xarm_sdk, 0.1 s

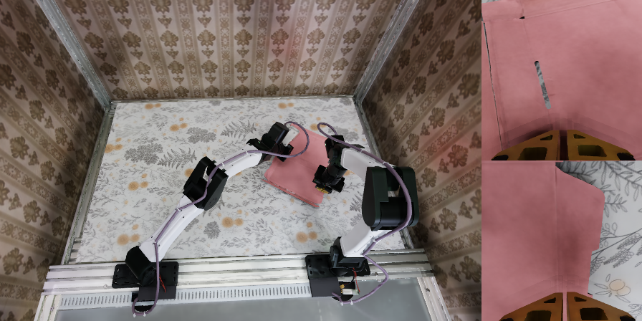R 268 -308 28, 0 4 -100, -54 -84 -4, 0. L 470 -205 15, 48 -57 -66, -75 -66 2, 0. Camera -146 25 935, 52 -3 -86, -5 -100 1
right.set_servo_cartesian([267.8, -308.1, 28.5, -177.9, 1.3, -32.4])
right.set_gripper_position(0)
left.set_servo_cartesian([470.0, -205.2, 14.5, 178.1, -48.5, -47.4])
left.set_gripper_position(0)

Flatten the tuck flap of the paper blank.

right.set_servo_cartesian([264.7, -311.6, 59.9, -179.8, 0.4, -32.4])
left.set_servo_cartesian([482.6, -185.9, 6.0, 179.9, -46.7, -45.7])
